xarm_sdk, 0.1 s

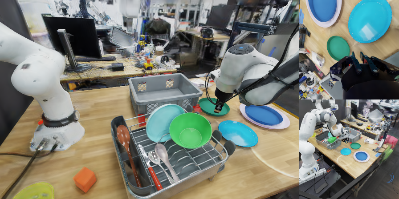R 653 78 103, 24 -23 -94, -65 68 -33, 25. Camera 186 576 545, 80 -23 -56, -27 -96 2
arm.set_servo_cartesian([652.9, 77.9, 103.0, -160.6, 0.6, -136.1])
arm.set_gripper_position(245)

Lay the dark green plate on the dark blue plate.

arm.set_servo_cartesian([677.7, 71.2, 84.8, -159.0, 0.0, -131.7])
arm.set_gripper_position(239)
